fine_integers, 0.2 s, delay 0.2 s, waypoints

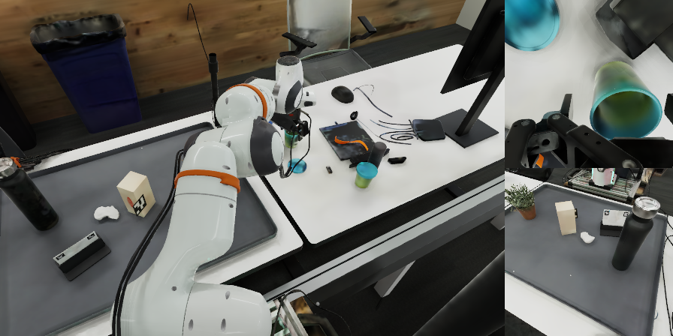R 595 -568 55, 4 -16 -99, 96 29 -1, 88. Camera -203 -9 892, 61 -30 -73, -44 -90 0
59482,-56756,5549,17912,24239,-1588,8800

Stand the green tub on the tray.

60261,-57479,5023,17890,24066,-1573,8800
